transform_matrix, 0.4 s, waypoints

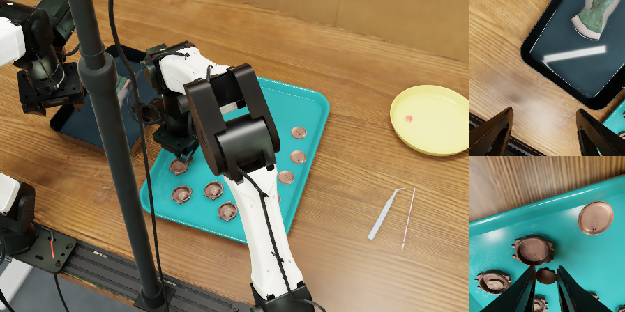R 274 50 39, -1 -2 -100, 98 -22 0, 17. L 216 268 147, 15 11 -98, 57 -82 0, 58. Camera -343 -303 999, 55 22 -81, 38 -93 0
right matrix: 0.220 0.975 -0.008 0.274 0.975 -0.221 -0.015 0.050 -0.017 -0.005 -1.000 0.039; gripper: 0.017
left matrix: 0.805 0.572 0.154 0.216 0.562 -0.820 0.107 0.268 0.188 0.000 -0.982 0.147; gripper: 0.058

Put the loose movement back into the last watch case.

right matrix: 0.221 0.975 -0.014 0.267 0.975 -0.221 -0.031 0.061 -0.034 -0.007 -0.999 0.031; gripper: 0.011
left matrix: 0.806 0.572 0.153 0.216 0.562 -0.820 0.107 0.268 0.187 0.000 -0.982 0.147
